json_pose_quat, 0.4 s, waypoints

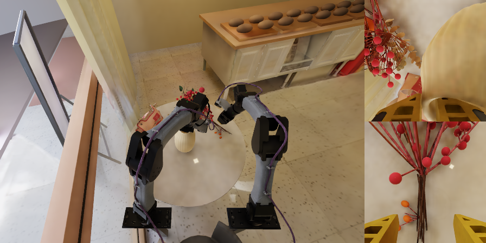R 490 -152 106, 29 40 -87, 80 -61 -1, 47. L 387 55 170, 44 14 -89, -89 22 -40, 8. Camera -121 50 820, 63 3 -77, 1 -100 -3
{"right": {"position": [0.490, -0.152, 0.106], "rotation": [0.119, -0.867, -0.428, -0.226], "gripper": 0.047}, "left": {"position": [0.387, 0.055, 0.170], "rotation": [0.220, -0.620, 0.748, -0.086], "gripper": 0.008}}

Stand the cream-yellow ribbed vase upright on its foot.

{"left": {"position": [0.389, 0.055, 0.150], "rotation": [0.224, -0.621, 0.745, -0.093], "gripper": 0.000}}
